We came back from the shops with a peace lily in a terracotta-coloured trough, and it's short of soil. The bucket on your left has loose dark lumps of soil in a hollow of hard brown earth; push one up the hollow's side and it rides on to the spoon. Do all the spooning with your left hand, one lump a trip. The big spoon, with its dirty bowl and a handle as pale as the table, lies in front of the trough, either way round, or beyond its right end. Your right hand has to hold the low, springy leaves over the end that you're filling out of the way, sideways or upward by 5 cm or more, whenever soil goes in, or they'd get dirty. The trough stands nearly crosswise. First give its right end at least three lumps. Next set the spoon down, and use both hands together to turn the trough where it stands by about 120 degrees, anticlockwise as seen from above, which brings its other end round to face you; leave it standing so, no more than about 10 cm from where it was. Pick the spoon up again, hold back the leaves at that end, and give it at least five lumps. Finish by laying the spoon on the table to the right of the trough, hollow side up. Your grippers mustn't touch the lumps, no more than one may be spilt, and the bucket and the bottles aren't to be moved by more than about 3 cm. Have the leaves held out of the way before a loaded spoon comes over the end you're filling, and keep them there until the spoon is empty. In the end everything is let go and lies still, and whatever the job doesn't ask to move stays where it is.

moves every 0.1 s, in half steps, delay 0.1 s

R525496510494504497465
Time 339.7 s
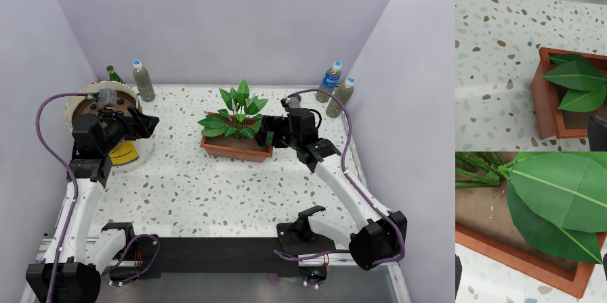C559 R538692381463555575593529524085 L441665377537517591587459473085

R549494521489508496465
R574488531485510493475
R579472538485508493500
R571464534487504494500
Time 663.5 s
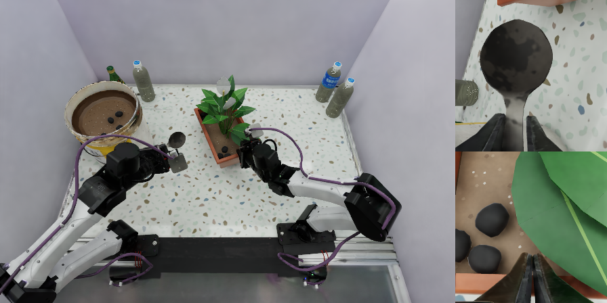C559 R514709378455534583589513543000 L457675358552538577537571440011

R502508498 L457406537480456464490
R502508498 L456408531482456462490
R502508498 L455414525482458462490
R502508498 L454418523482458462490
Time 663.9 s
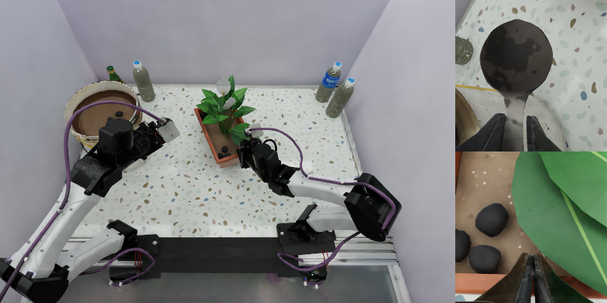C559 R514709378455534583589513543000 L450666365539543582559557442011

R502508498 L452430520480458462490
R502508498 L453440514480462462490
R502508498 L454448510480464462490
R502508498 L454452506480464462490
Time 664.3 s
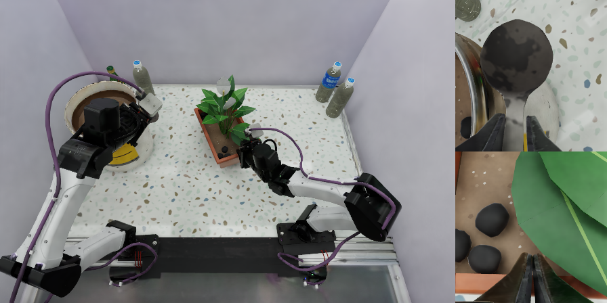C559 R514709378455534583589513543000 L439658369524548584579541454011

R502508498 L457458505480466462490
R502508498 L457462503480468460490
R502508498 L455468500478468460490
R502508498 L453472500478468460490
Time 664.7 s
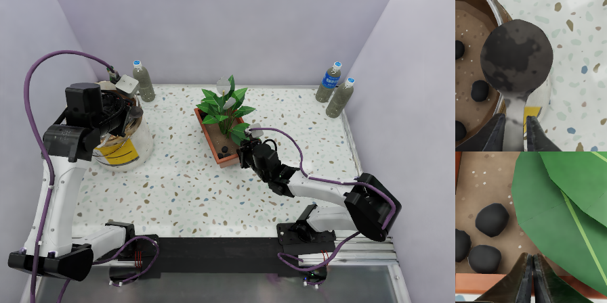C559 R514709378455534583589513543000 L429655370514556582592523469011

R502508498 L456474499480470462490
R502508498 L456478499480472462490
R502508498 L456484497480472462490
R502508498 L456486499480472462490
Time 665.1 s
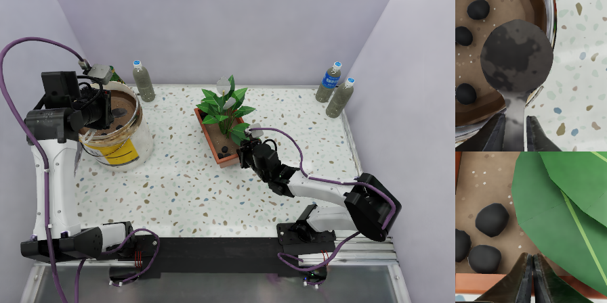C559 R514709378455534583589513543000 L417654370507565576599505487011

R502508498 L457502501478474462490
R502508498 L461514501478476464490
R502508498 L481510503485486471490
R502508498 L495514503490494478490
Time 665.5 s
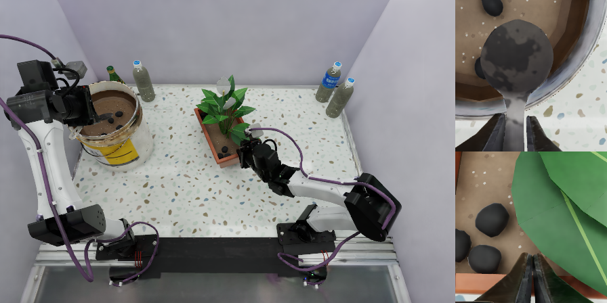C559 R514709378455534583589513543000 L407658370504574567599489506011

R502508498 L505512507497500483490
R502508498 L505512509498502486490
R502508498 L502516511498502487490
R502508498 L504520511498502489490
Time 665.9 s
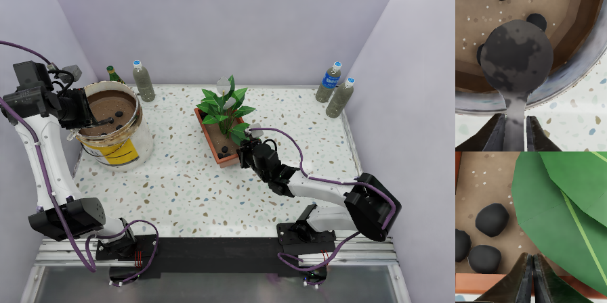C559 R514709378455534583589513543000 L405661369507577563598483510011

R502508498 L506520513500504490490
R502508498 L506516515501504492490
R502508498 L503510517503504492490
R502508498 L503506521507504495490
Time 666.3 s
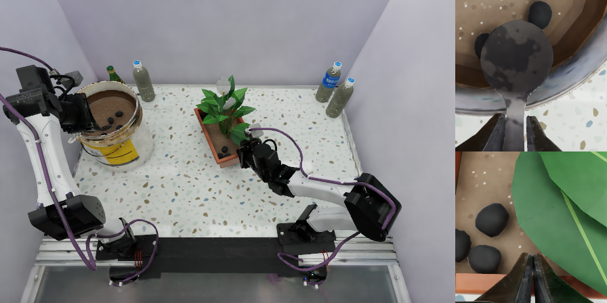C559 R514709378455534583589513543000 L404666368509580559597481512011

R502508498 L502506523507504495490
R502508498 L502506523507504495490
R502508498 L505496521509506495490
R502508498 L505492521509506497490
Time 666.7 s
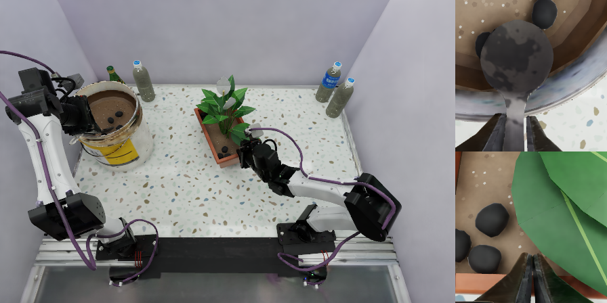C559 R514709378455534583589513543000 L404669368510581558597480513011

R502508498 L505490519509506497490
R502508498 L505490519509506497490
R502508498 L505490519509506497490
R502508498 L505490519509506497490
R502508498 L505490519509506497490
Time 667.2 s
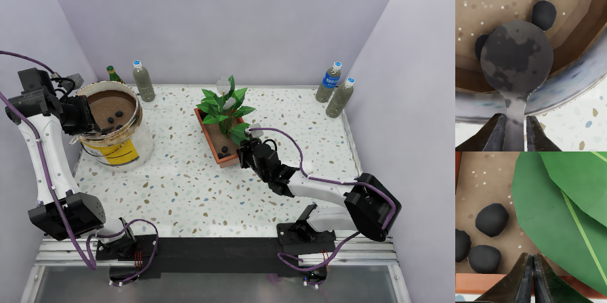C559 R514709378455534583589513543000 L404669368510581558597479512011

R502508498 L504492515506504499490
R502508498 L503492509
R502508498 L501492504
R502508498 L500492502
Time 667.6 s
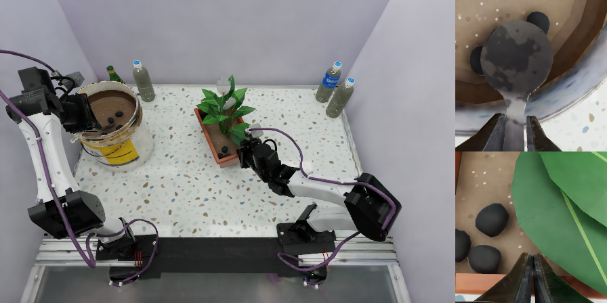C559 R514709378455534583589513543000 L404669370512579560597477510011

R502508498 L500492500
R502508498 L500494500
R502508498 L500494500
R502508498
R502508498
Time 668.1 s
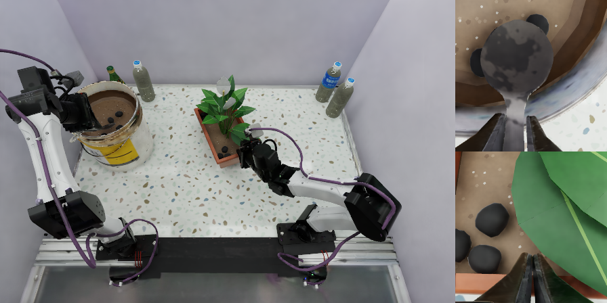C559 R514709378455534583589513543000 L404668371512579561597477510011

R502508498
R502508498
R502508498
R502508498 L497510506496500499490
R502508498 L494516511492500497490
R502508498 L494518511492500497490
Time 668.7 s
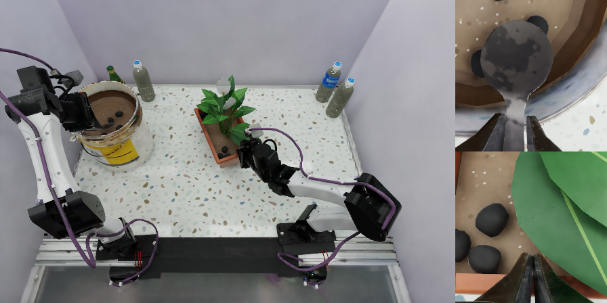C559 R514709378455534583589513543000 L404668371512578561597477510011

R502508498 L494520511492500497490
R502508498 L495518505494500497490
R502508498 L495514505494500497490
R502508498 L494516509494498497490
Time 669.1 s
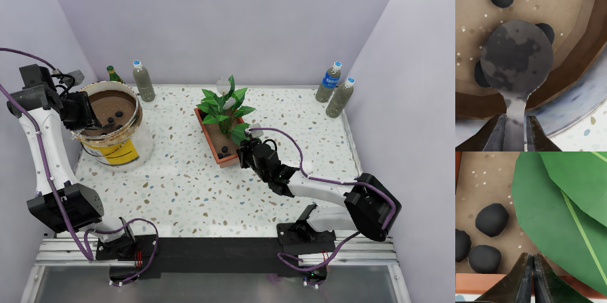C559 R514709378455534583589513543000 L403670373513580558597476510011

R502508498 L494518511492498497490
R502508498 L494514509494498497490
R502508498 L495510507
R502508498 L496506501
